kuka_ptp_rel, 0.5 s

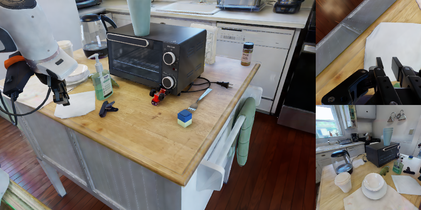R joints 38 -12 -25 -172 76 173 -18, 323 51 67, 25 26 -93, 63 69 36, 22. Camera -20 -540 437, 69 45 -56, 52 -86 -5

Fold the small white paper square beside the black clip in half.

PTP_REL {A1 0.27, A2 4.35, A3 -1.47, A4 2.46, A5 12.06, A6 -2.94, A7 -11.07}
GRIP(22.3)
